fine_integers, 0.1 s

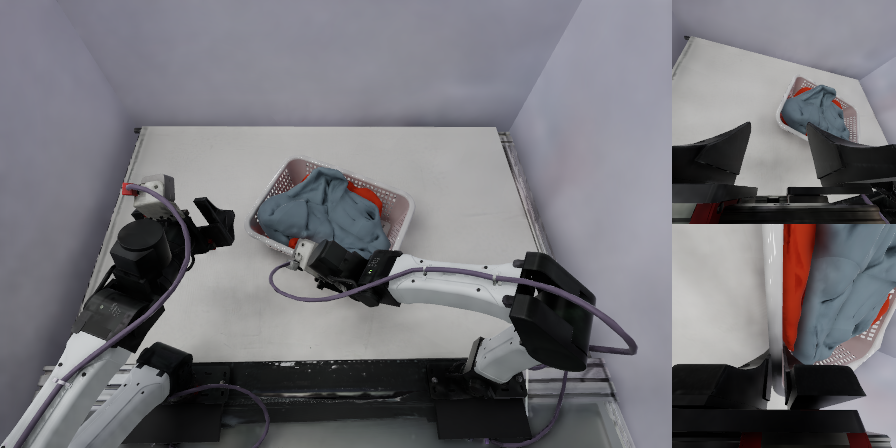R 216 -44 81, 53 22 -82, 82 -37 43, 13. L 262 230 249, 96 -13 -26, -5 -95 31, 88. Camera -124 5 858, 52 -3 -85, -2 -100 2
21581,-4421,8095,23275,16808,8863,1257,26215,22989,24925,22772,2233,17148,8800

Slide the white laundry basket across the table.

20478,-4277,8412,23040,17652,8678,0,26218,22988,24943,22766,2230,17154,8800
